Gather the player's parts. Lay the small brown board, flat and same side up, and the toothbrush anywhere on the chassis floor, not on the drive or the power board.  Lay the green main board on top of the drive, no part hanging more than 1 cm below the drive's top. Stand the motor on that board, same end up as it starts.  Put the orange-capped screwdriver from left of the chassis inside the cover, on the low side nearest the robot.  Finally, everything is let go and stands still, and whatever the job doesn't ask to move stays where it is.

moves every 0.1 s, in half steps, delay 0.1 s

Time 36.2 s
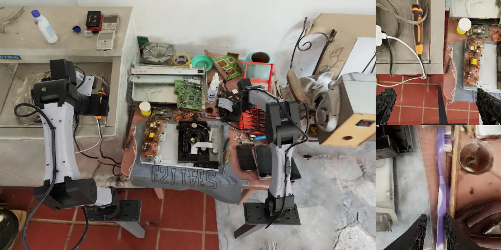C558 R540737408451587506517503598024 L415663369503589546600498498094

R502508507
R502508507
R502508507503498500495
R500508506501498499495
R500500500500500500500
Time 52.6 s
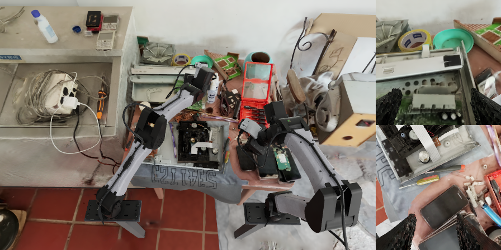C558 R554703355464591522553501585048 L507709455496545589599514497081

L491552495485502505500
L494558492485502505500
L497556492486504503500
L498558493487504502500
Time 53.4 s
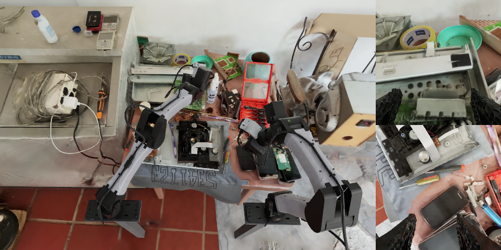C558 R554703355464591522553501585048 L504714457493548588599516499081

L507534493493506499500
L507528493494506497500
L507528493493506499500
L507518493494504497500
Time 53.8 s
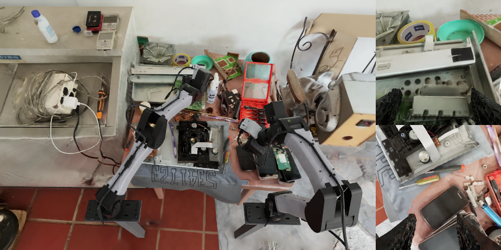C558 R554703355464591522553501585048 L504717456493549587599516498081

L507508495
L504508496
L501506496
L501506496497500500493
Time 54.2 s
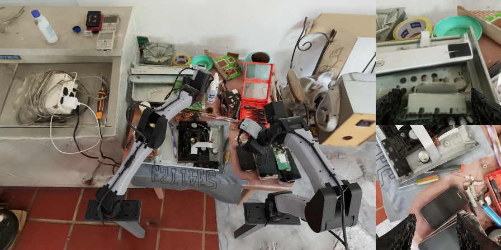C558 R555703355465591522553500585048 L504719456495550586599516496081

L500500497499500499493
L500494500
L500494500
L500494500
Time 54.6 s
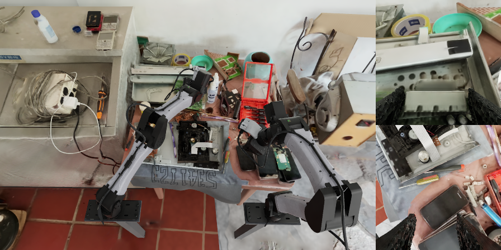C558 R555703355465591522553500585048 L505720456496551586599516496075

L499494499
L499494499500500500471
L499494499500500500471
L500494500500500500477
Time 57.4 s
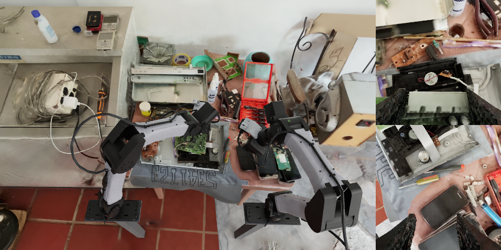C558 R555703355465591522553500585048 L506716388508578562598504482069

L512480508518494489490
L510470512517496491490
L509466511515496492490
L507468510514498494490
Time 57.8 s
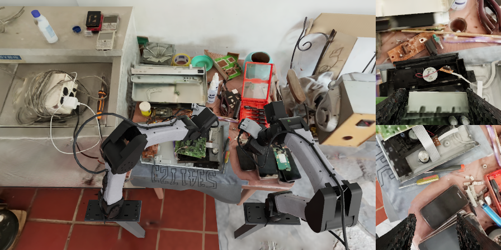C558 R555703355465591522553500585048 L506719388509577563599502484069

L506470508514498497490
L505470507513498498490
L504472504510498498490
L503478503508500497490
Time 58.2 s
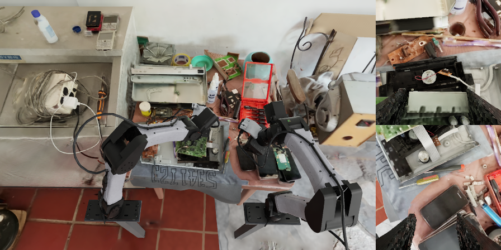C558 R555703355465591522553500585048 L507718388509575566599502485069

L502484504
L500492503
hold
L500504500
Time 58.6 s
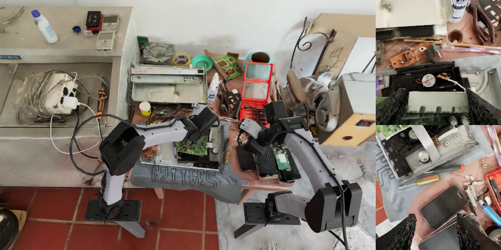C558 R555703355465591522553500585048 L507715389510572568599500485069

L499504499
L499504499
L499504499
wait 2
L500508500497500500490
L500514503496498502490
L500514503
L500520503494498500490
L502526504493496499490
L502526504493498499490
L504530501494498500490
L504538501494498500490
L504538501493498499490
L503544500493498502490
L501550499493498502490
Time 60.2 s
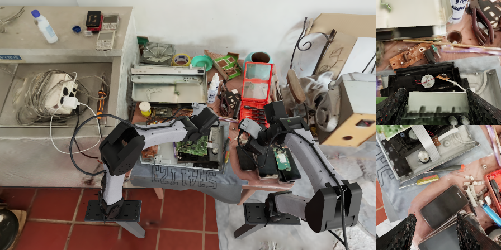C558 R555703355465591522553500585048 L507715389510572569599500485069

L501554499492498503490
L500558497492498503490
L501556499492498503490
L501556499492498503490
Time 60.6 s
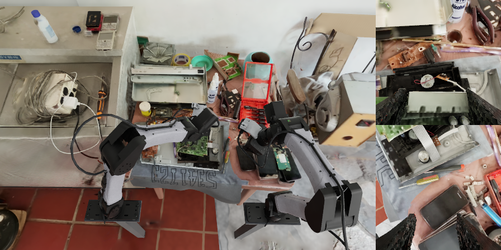C558 R555703355465591522553500585048 L507716389511572569599499485069

L501556499492498503490
L501554499492498503490
L500552497492498503490
L500552497492498503490
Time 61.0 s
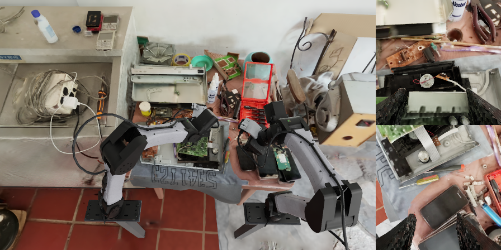C558 R555703355465591522553500585048 L507717389511572569599499485069

L499552499492498503490
L499552499492498503490
L500550497492498503490
L500548497490498505490
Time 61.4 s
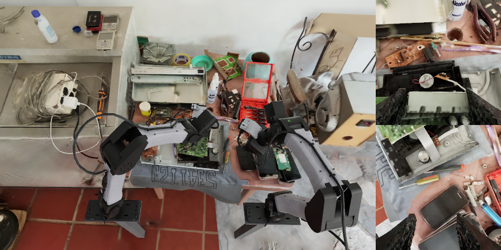C558 R555703355465591522553500585048 L507718389511571569599499485069

L500548497490498505490
L500548497490498505490
L501538499492498503490
L503518500
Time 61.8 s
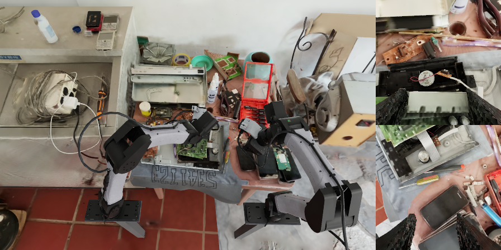C558 R555703355465591522553500585048 L507723389509573567599501486069

L503504500
L503504500
L500500500500500500490
hold
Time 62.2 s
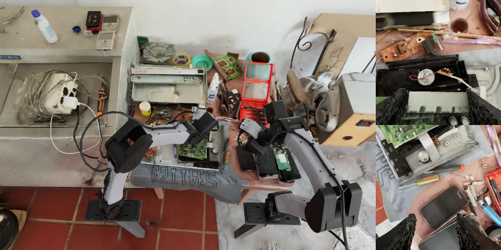C558 R555703355465591522553500585048 L507724389509574567599501487069

hold
hold
L500500500500500500518
L500500500500500500518
L500500500500500500515
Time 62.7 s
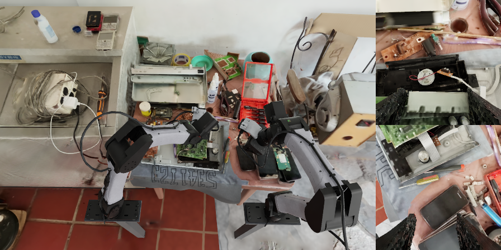C558 R555703355465591522553500585048 L507724389509574567599501487078

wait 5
L500494500
L499488501
L499464504
L500438506
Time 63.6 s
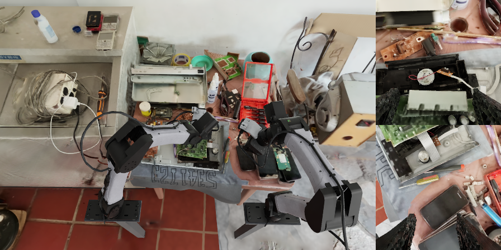C558 R555703355465591522553500585048 L507724389509574567599501487085

L498422517497496500500
L490416526494492500500
L481452553481470496476
L472498572469452496476
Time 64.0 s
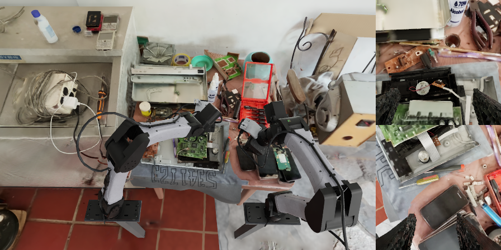C558 R555703355465591522553500585048 L510712394509573568599497489080

L468554576455438496465
L457596561443432499478
L456612530448448506487
L458608504458466510500
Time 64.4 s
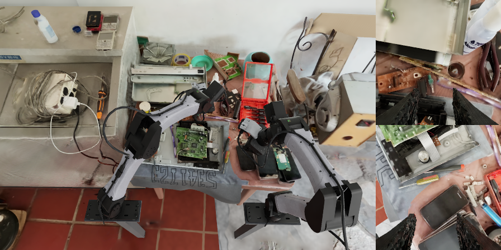C558 R555703355465591522553500585048 L511715413498581558597489519040

L461588477468484514500
L473564473476492511500
L484534477485498508500
L485516484490498505500
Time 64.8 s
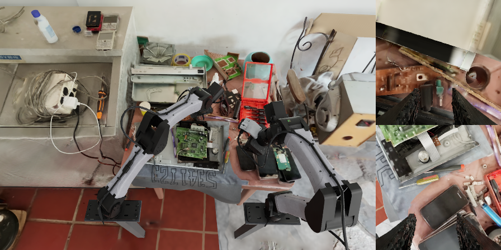C558 R555703355465591522553500585048 L508728414490588547595494530039

L485512486492498506500
L485512486493498507500
L485510486493500507500
L485510486493500507500
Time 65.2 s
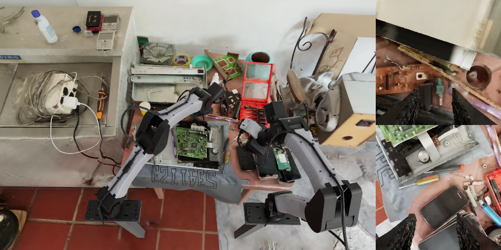C558 R555703355465591522553500585048 L508729414490588546595494531039

L487510488493500507500
L488510489495500506500
L493508493
L494506497
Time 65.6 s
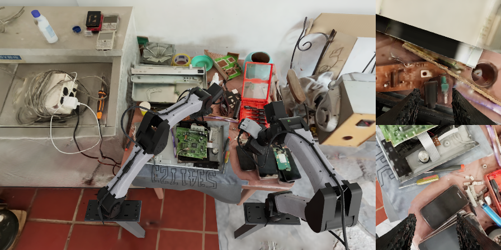C558 R555703355465591522553500585048 L507729412488589544595497531039

L496506499
L497504500
L497504500
L497504500
L497504500
L497504500
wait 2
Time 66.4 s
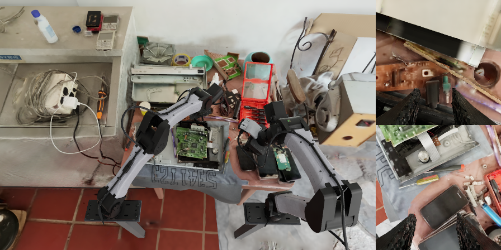C558 R555703355465591522553500585048 L506730412488589544595498531039

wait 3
L497504500499500501500
L494510500494500503500
L494518500
L497518500
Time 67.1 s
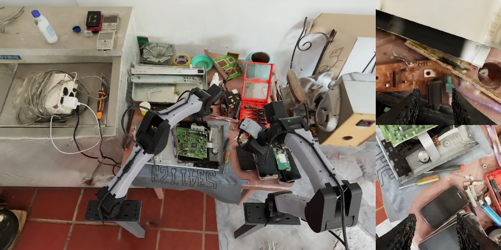C558 R555703355465591522553500585048 L505733412486590542595501531039

L503512500
L507508501
L507514501
L509516502
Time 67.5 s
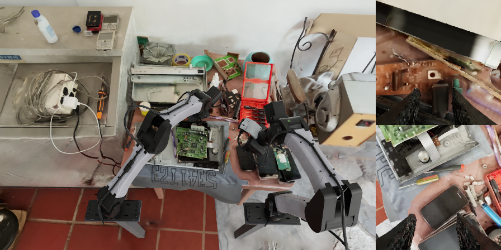C558 R555703355465591522553500585048 L504735411484590540595503532039

L510512504
L512504505504502496500
L510502504
L509502502
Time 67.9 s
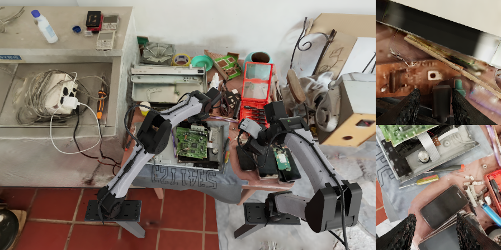C558 R555703355465591522553500585048 L504737411484590540595503532039

L508500500501502496495
L508500500501502496495
L510500501501502496494
L511500500
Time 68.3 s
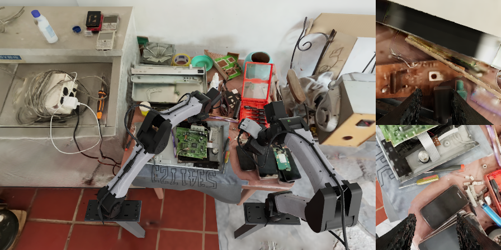C558 R555703355465591522553500585048 L503737411483590541595503532035

L511500500
L510500501
L510500501
L510500501
L510500501500502494495
L510500501500502494495
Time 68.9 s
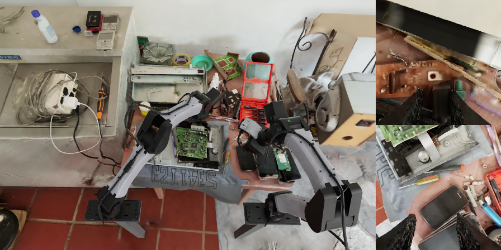C558 R555703355465591522553500585048 L504737411484590541595503532032

L508500500500502494492
L506500500498502496495
L506500500
L504500498
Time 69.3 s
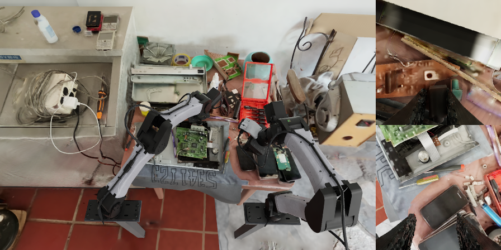C558 R555703355465591522553500585048 L504737412485590542595502532024

L504500498
L504500498
L504500498499502499495
L503500497499500499495
L501500499499500499490
L501498499500500500490
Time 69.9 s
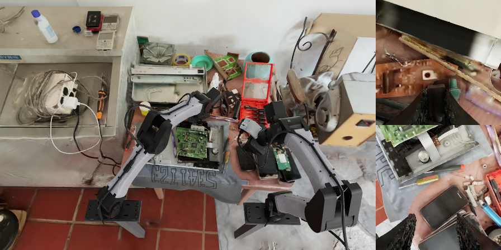C558 R555703355465591522553500585048 L505737412486590541595501531020

L500498500500500500491
L500498500500500500495
L500498500500500500495
L501498501501504499495
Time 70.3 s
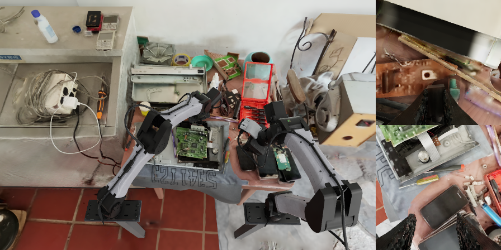C558 R555703355465591522553500585048 L505737412486590541595501531019

L502498504501508499505
L500498503500512500500
L500496506500514500500
L499496507500516500500
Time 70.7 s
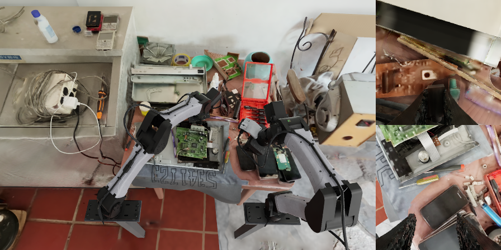C558 R555703355465591522553500585048 L505737412487590542596501528019

L499496507500518500500
L500492508500518497500
L500490508500518497500
L505466510505512494500
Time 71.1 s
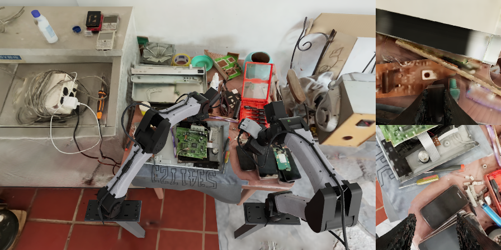C558 R555703355465591522553500585048 L504737412489590542598502521019

L506440511508508491500
L509410511514506488500
L510380512518504484500
L515352516526502481500
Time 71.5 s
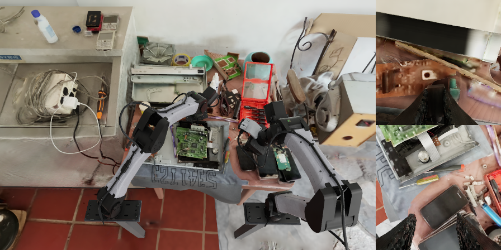C558 R555703355465591522553500585048 L504736412492591541599500517019

L518328522530502476500
L509334514532506478500
L501348501529510480500
L491378486521532489500
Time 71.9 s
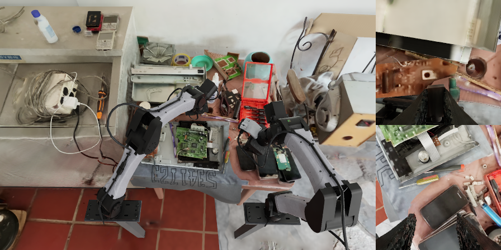C558 R555703355465591522553500585048 L505721412500588547599492515019

L488396481515554495500
L482414470513574501500
L479420461513584501500
L483422454513592501500
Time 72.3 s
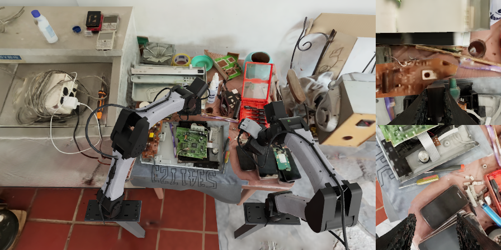C558 R555703355465591522553500585048 L498716405509590544599494492019

L488422451513596501500
L490424449513600501500
L485432445513602501500
L473440429511602500500
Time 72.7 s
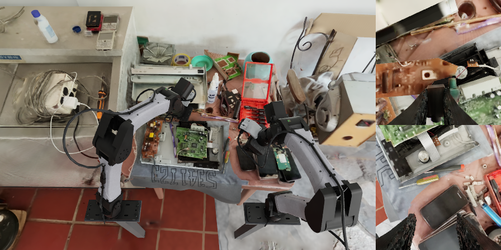C558 R555703355465591522553500585049 L491713395522592533587497450019

L460448408511602500500
L448454389511604497500
L444458380511604491500
L447464383511602488500
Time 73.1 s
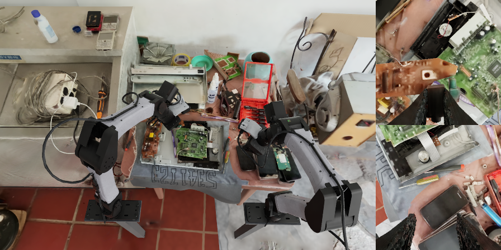C558 R555703355465591522553500585049 L481712382533593519556497417019

L452474390511600488500
L465494408510582490500
L477510424510566490500
L490530449508542491500
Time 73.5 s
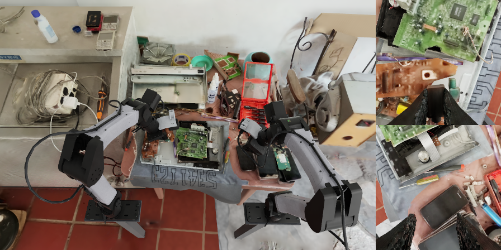C558 R555703355465591522553500585049 L471715365540592502514496401019

L500542473510526490500
L510530498514514488500
L518516516517510488500
L521496525517506488500
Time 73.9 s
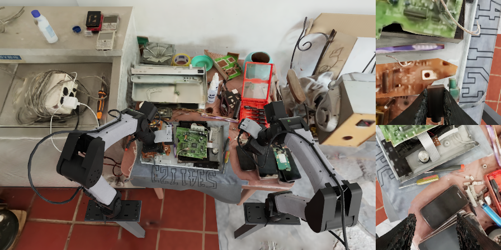C558 R555703355465591522553500585049 L468724359539592495505493400019

L519488520514504488500
L516488515508504491500
L513486509505504491500
L513486509505504491500
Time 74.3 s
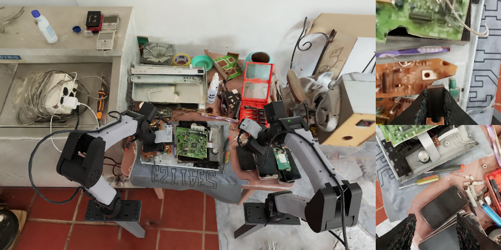C558 R555703355465591522553500585049 L469725360541591499503497400019

L513486509505502491500
L512486508504502493500
L510488507504502496500
L506490505
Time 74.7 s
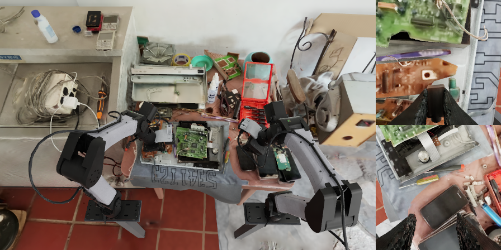C558 R555703355465591522553500585049 L470724361543590499503497400019

L506490505
L503490506
L503492506
L503492506
L503492506
L503494503
L501496501
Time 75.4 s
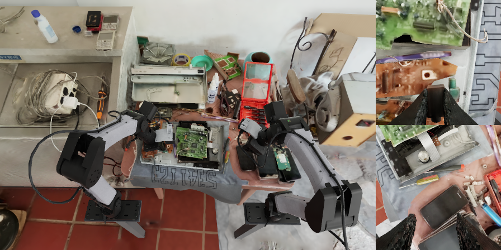C558 R555703355465591522553500585049 L470723361544590499502498400019

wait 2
L499504501
L499510501
L499510501
L499516499
L498524496499502501500
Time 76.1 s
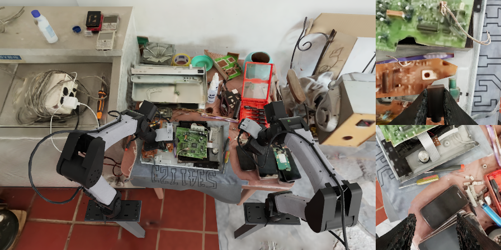C558 R555703355465591522553500585049 L471723362544590501502500400019

L497526494
L495532490494502503500
L494540486492502503500
L492542485490502505500
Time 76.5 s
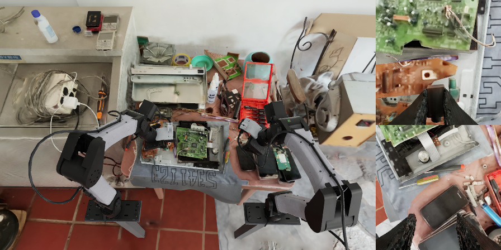C558 R555703355465591522553500585049 L471723364545589503502503400019

L492548482490502505500
L491550481490500505500
L491548481490500505500
L492548482489500503500
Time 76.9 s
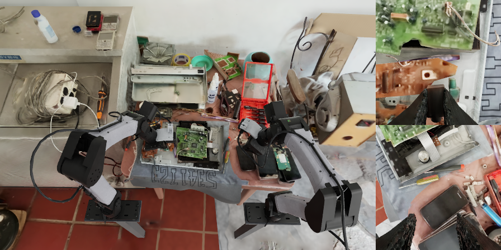C558 R555703355465591522553500585049 L471725364546589504501504400019

L494550483490500505500
L492548482487500505500
L491548481487500505500
L491548481490500505500
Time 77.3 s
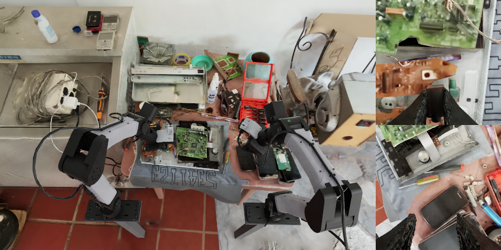C558 R555703355465591522553500585049 L471727364545589503501503400019

L491548481490500505500
L491548481490500505500
L492546482490500505500
L491546481490500505500
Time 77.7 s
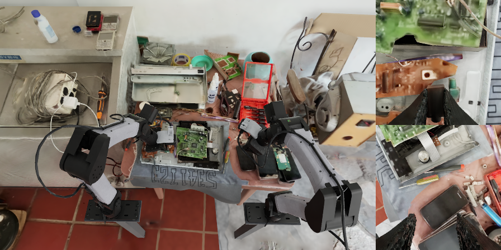C558 R555703355465591522553500585049 L471729364546589504501504400019

L489544479489500506500
L489542479487500505500
L489540479489500506500
L489540479489500506500
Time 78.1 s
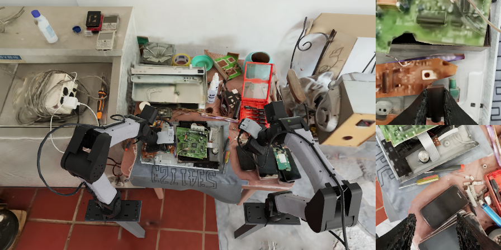C558 R555703355465591522553500585049 L472731364546589504501504400019

L489540479490500505500
L488542478489500506500
L489540476487500505500
L489538476487500505500
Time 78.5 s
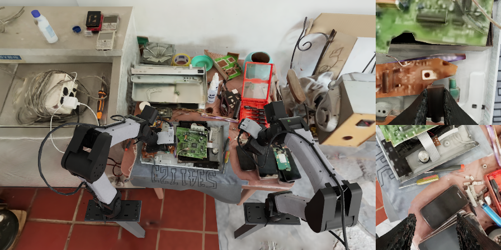C558 R555703355465591522553500585049 L472731365546589504501504400019

L489536476489500506500
L489534476489500506500
L491528481490500505500
L494516489494500503500
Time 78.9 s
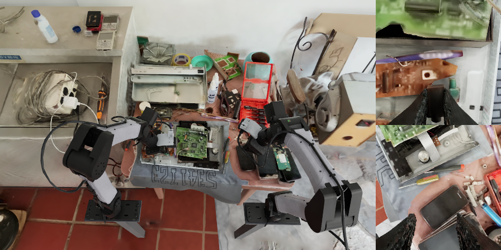C558 R555703355465591522553500585049 L471734363545589502501501400019

L494514489494500503500
L500500500500500500500
L500500500
hold
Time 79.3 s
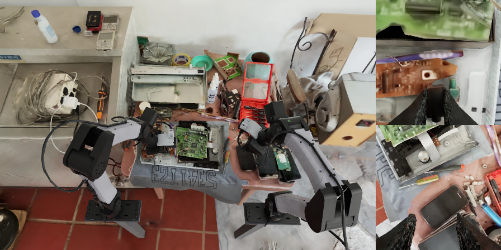C558 R555703355465591522553500585049 L471734363546589502500502400019

hold
L498496496
L497492494
L495492493496500502500
L494492492493500502500
L494490489492498503500
L492490488489498503500
L492490488489498503500
L492490488489498503500
L495490490490498502500
L495490490492498503500
